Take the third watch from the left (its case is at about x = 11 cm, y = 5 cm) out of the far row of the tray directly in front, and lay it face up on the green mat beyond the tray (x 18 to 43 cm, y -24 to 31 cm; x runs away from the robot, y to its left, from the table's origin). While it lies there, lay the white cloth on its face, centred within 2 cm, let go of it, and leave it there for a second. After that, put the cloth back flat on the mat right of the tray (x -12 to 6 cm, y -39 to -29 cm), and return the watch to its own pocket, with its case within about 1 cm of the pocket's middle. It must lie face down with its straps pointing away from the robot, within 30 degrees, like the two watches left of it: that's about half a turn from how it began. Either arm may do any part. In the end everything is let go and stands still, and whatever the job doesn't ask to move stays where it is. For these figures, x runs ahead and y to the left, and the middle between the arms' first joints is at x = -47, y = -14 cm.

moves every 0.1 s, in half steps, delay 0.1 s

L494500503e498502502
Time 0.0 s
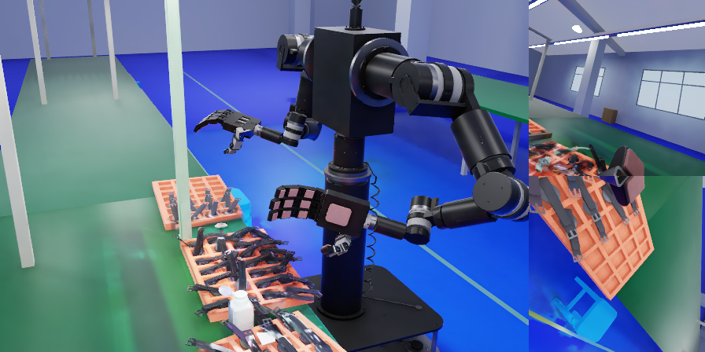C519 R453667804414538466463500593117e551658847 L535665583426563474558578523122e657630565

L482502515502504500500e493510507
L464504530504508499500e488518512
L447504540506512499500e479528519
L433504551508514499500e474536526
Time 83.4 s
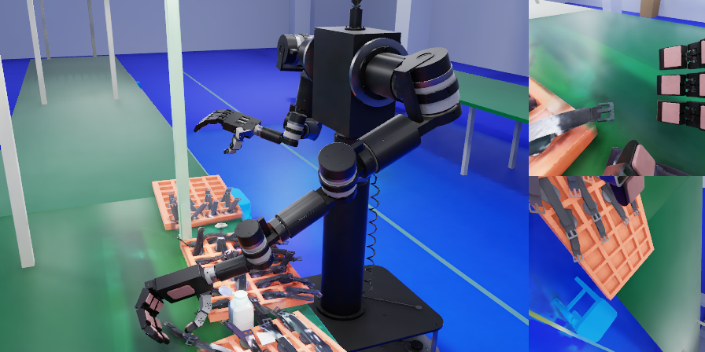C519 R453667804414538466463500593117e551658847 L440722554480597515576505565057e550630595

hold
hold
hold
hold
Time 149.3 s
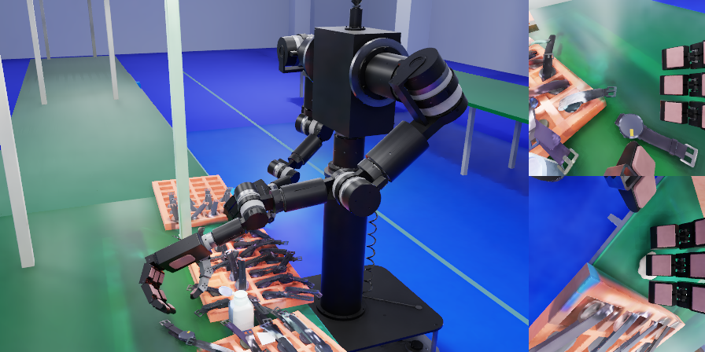C519 R479730739499573432400497499041e561656838 L443708571485596525566491575061e559640615

R504502497
R506502497498500498500
R506500499
R506500499498500500500
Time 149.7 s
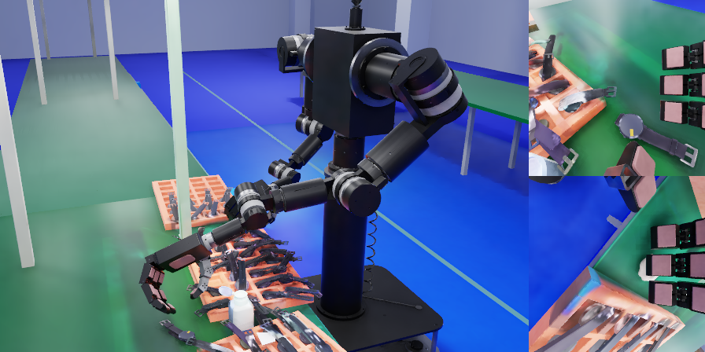C519 R479730739499572431400498499041e562656837 L443708571485596525566491575061e559640615

R506500499
hold
hold
hold
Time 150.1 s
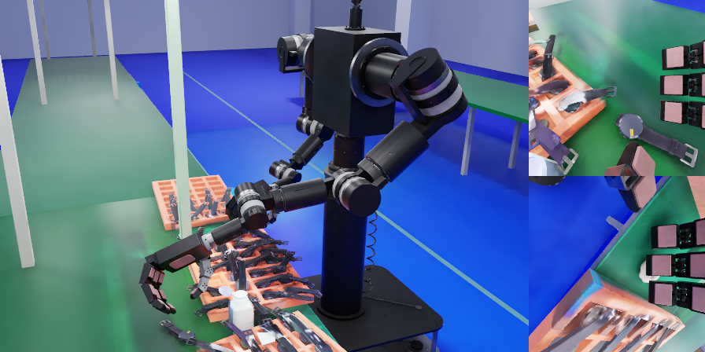C519 R480730739499572430400497499041e563656838 L443708571485596525566491575061e559640615

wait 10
R500494500 L498500512504500501495
R498488500 L497500523509498505495
R498486500 L496498527509498505500
R500486500 L496498527509498505500
R500486500 L494498527509498505500
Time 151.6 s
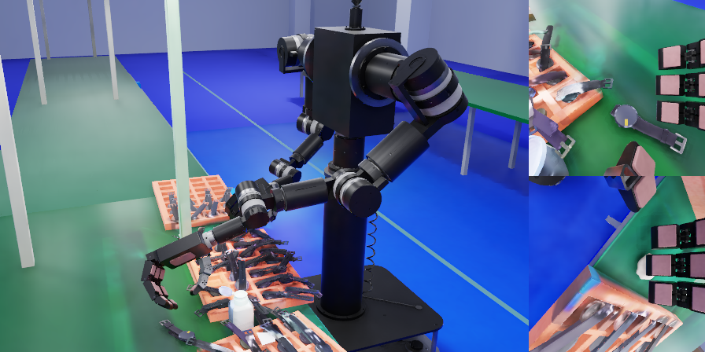C519 R480728738499572430400498499041e563655839 L442707577481593531565489575055e560640617

R498486500 L496500525509498503500
R498486500 L496498527509498505500
R498486498 L496498527509498505500
R498486498 L498498527511498504500
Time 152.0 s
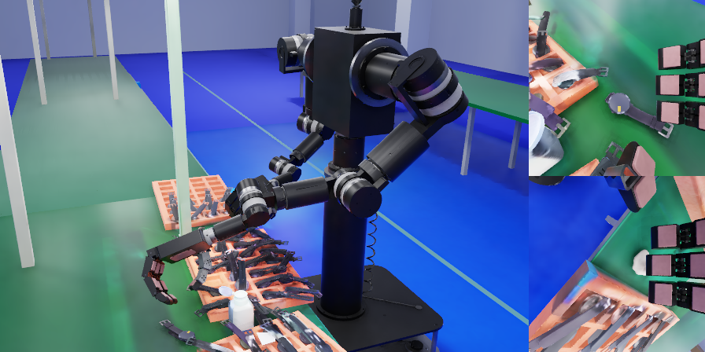C519 R480725738499572430400498499041e564655840 L441707582478590536565486575055e561641619

R498484500 L496498527511498504500
R498484500 L496498529509500503500
R498486500 L496498527509500503500
R496486501 L498498525509498505500
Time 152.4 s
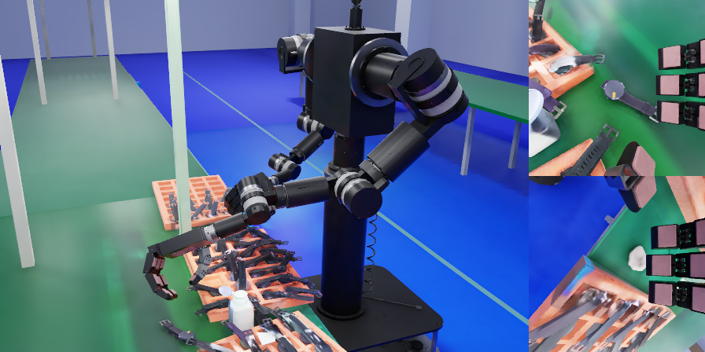C519 R479721738499572430400498499041e564655842 L440706588475587543565482574055e562642622

R496486503498498502500 L498496527509498505500
R496484503 L498498529511498504500e501498520
R496484501498496502500 L496498529511498504500e499498520
R496484501 L497496531511498504500
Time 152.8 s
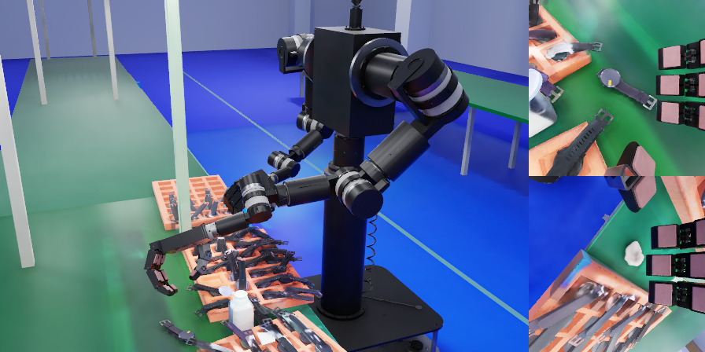C519 R479718738500571429400497497041e563655844 L439706594471583549564479574055e562642625

R494484503498498502500 L498496527509498503500
R494484501498496502500 L498496527510498502500
R494484501 L496496527511498504500
R494484503498498502500 L498496527511498504500
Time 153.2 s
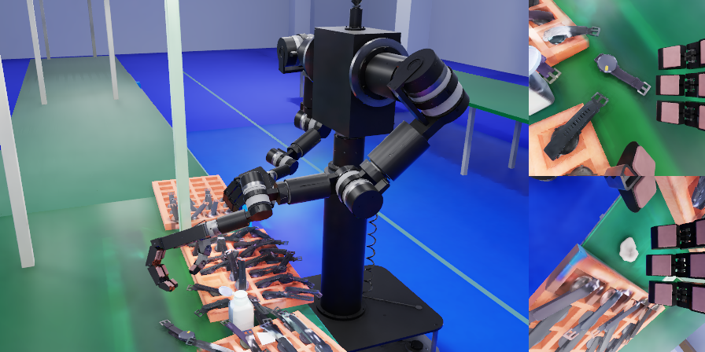C519 R477715739500570429400495495041e561655847 L438704600468578554564475573055e563642627

R496484503 L498496529510500502500
R494484503498498502500 L498496529509500503500
R494484501498496502500 L498496527509498505500
R496490501 L500498516507498503500
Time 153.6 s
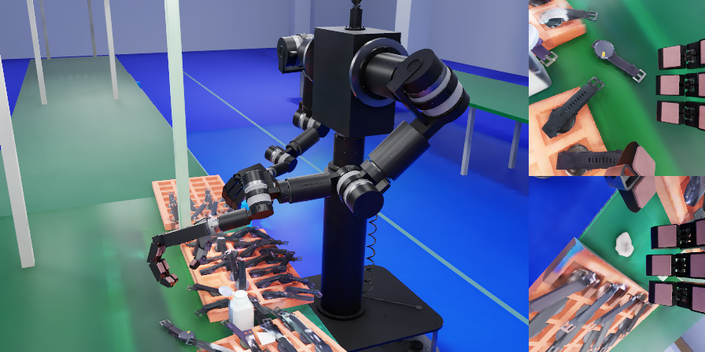C519 R477711739501569428400494493041e559655850 L438703606466573559564472572056e564643629

R496490501 L500498516506500501500
R496486503498498502500 L500496524509500503500
R496484503 L498494527510498502500
R494484503498496502500 L498494529510498502500
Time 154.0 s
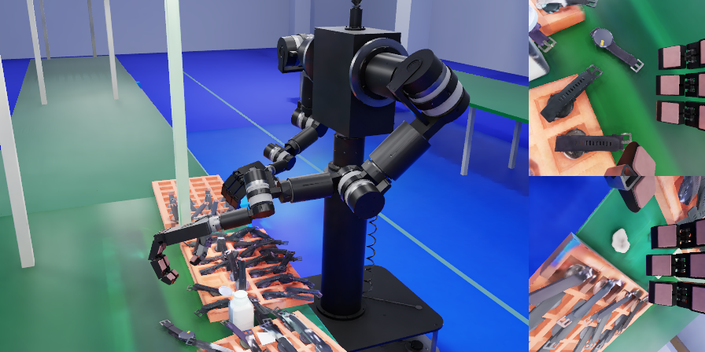C519 R476709740501568427401493492041e558655852 L438703610464569563564468570055e565643631

R494484501 L498494527509498503500
R494484501 L500496526510498502500
R496490501 L501498518507500503500
R496490501498498502500 L500496516507500503500
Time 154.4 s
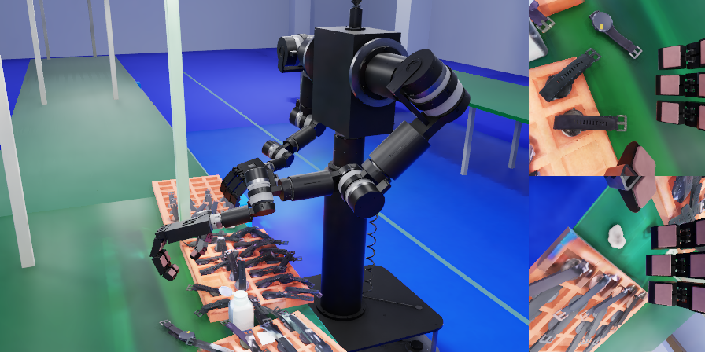C519 R475706740502568427401492491041e555655854 L438702615462563567564465569056e566643634

R496486503 L499494522509498503500
R494484503498496502500 L500494528510498502500
R494484501 L500494528510500502500
R494484501498498502500 L500494526510500502500
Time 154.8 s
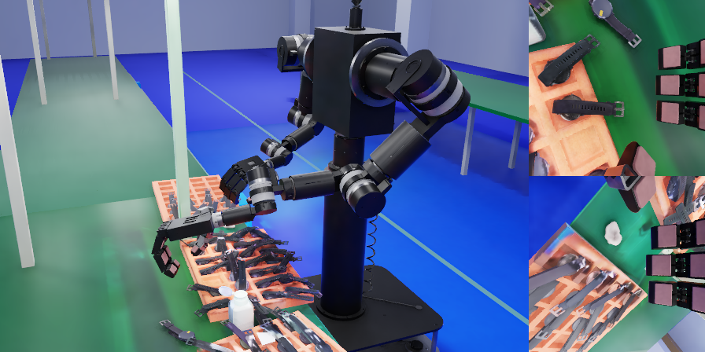C519 R474703740502567426401491489041e554654857 L438700620460558571564461567056e567643635

R496482501 L500494526510498502500
R496490503500498500500 L500498516506498501500
R496490503498496502500 L501498518506500501500e508508497
R494486501 L502494524509500503500e512508496
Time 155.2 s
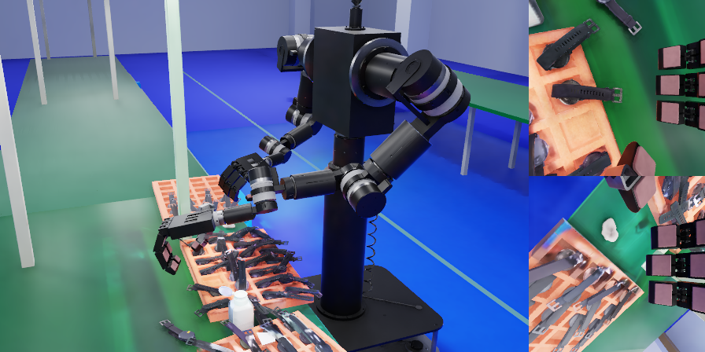C519 R473700740503566425401490487041e552654859 L437699625459552575564458564056e568644637

R494484501 L502494524509498503500
R496482501498498502500 L500494526510498502500
R496484503498496502500 L500494526510500502500
R494484503 L502492526510498502500
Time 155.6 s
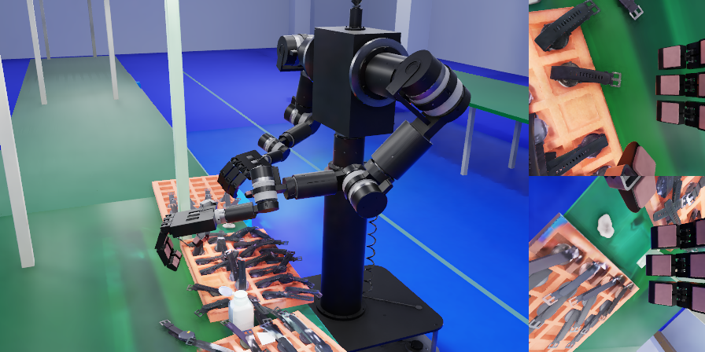C519 R472697741504565424402489485041e549654861 L438698631457545578564455562056e570644638

R496490501 L502496516506498501500
R496490501498498502500 L501496518506500501500
R494486503 L502494524510500502500
R494484503498496502500 L502492526510498502500
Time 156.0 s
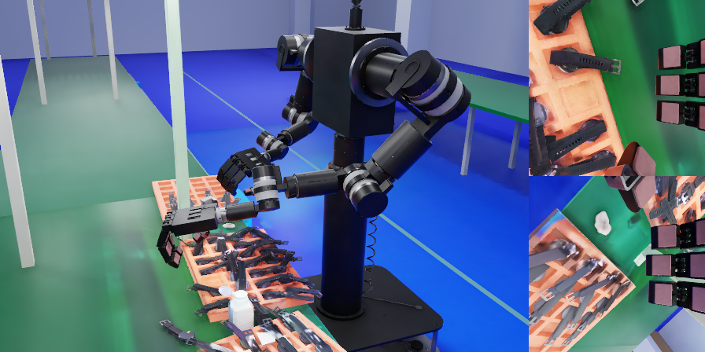C519 R472694741504565424402488485041e547654862 L438697634456541580564452560056e571645639

R496482501 L502492526510498502500
R494484503498498502500e495498507 L502492528510500502500e510508499
R494484501 L502494526510500502500e512508496
R496492503 L504496524509500503500
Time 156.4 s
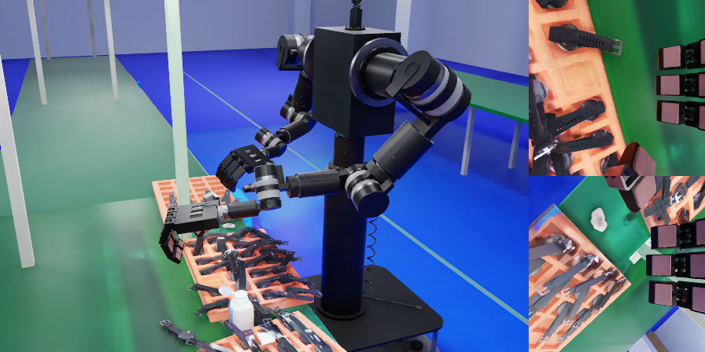C519 R470690741505564423402487483041e545653864 L438695641455532583565448556056e573646641

R498496500 L504492526512498502500
L504492526512498502500
L502492526510498502500
L502492526510498502500
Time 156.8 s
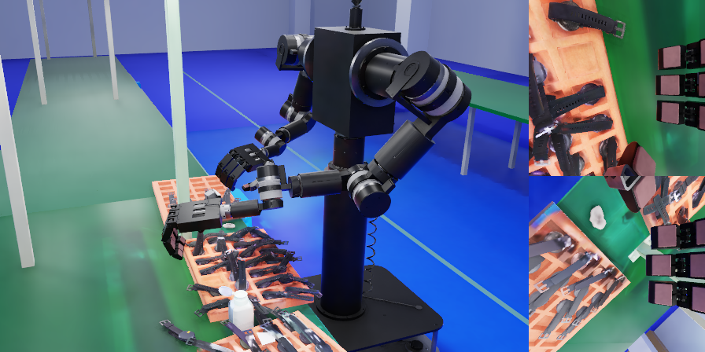C519 R470690741505564423402486483041e545653865 L439693646453524585565445552056e574646642

L504492526510500502500
L504494524510500500500
L504492524512498500500
L504490528512498502500
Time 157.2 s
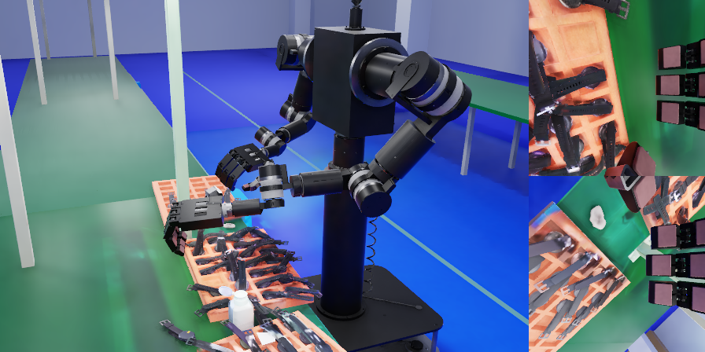C519 R470690741505564423402486483041e545653865 L439691652452516586565441548056e576646644

L504492528512500502500e512508498
L506492525512500502500
L505496518508498501500
L503494520510498500500
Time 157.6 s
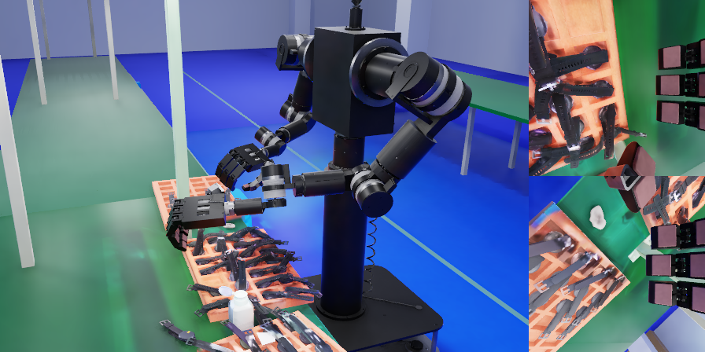C519 R470690741505564423402486483041e545653865 L440689657451508587566438543056e578647645

L504492526512500502500
L506492527512500502500
L506492525512498502500
L506490525512498502500
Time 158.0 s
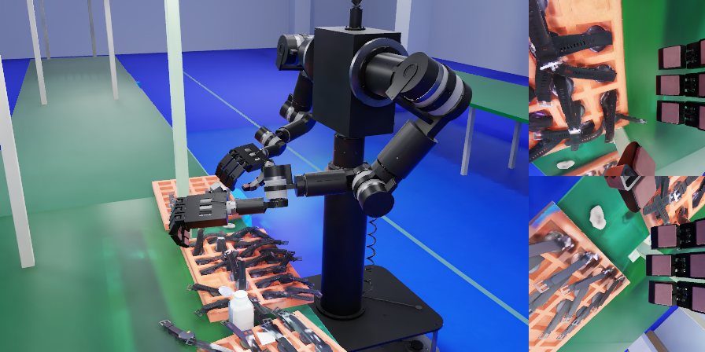C519 R470690741505564423402486483041e545653865 L441687662450499587566435537056e579648646

L505494518508500501500
L505494518508500501500
L506492523512498500500
L508490527514498500500
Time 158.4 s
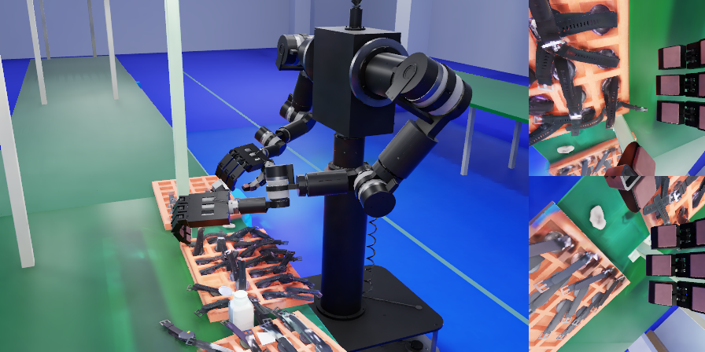C519 R470690741505564423402486483041e545653865 L442686667449492586567433533056e581648647

L508490525514498502500
L506492525514498502500e511508494
L504496514506500501500
L504496514506500501500
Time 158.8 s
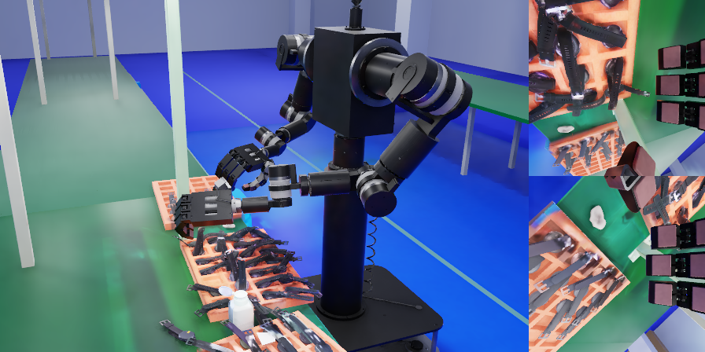C519 R470690741505564423402486483041e545653865 L444684671449483584567431527056e583649648

L507492521512498500500
L510492525514500500500
L508490525514500502500
L507492521512498502500
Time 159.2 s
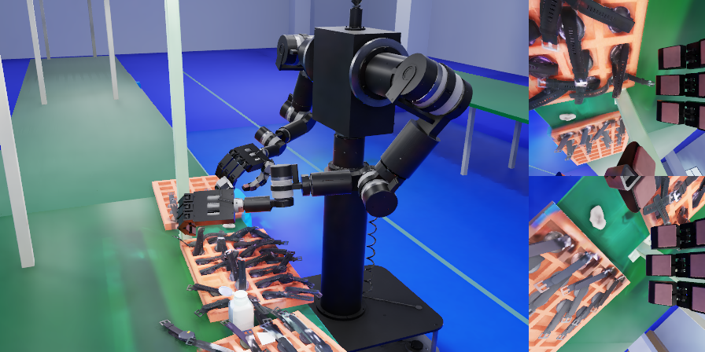C519 R470690741505564423402486483041e545653865 L445682676448474582567429520056e585649648

L507492521514498500500
L509492523514498500500
L509490523514498502500
L510492525516500502500
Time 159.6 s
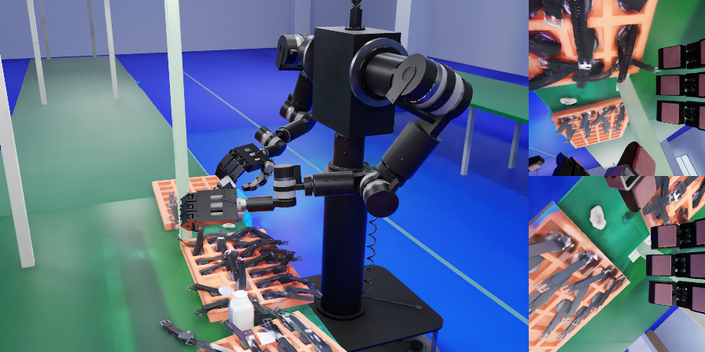C519 R470690741505564423402486483041e545653865 L447680681447465577568428513056e587650648

L507494517512500500500
L509494517510498500500
L511492523516498500500
L512492525518498499500
